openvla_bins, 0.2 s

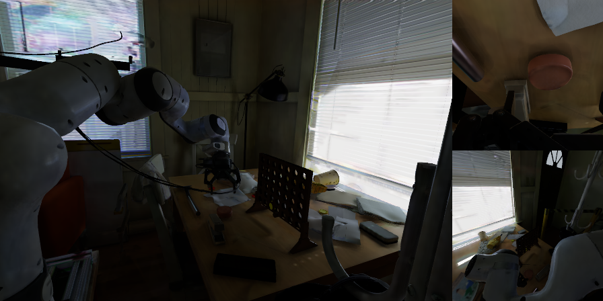R -11 175 883, 7 91 -41, 99 -1 14, 88. Camera 430, 2 -98 -21

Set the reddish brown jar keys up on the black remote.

129 141 124 128 128 128 254
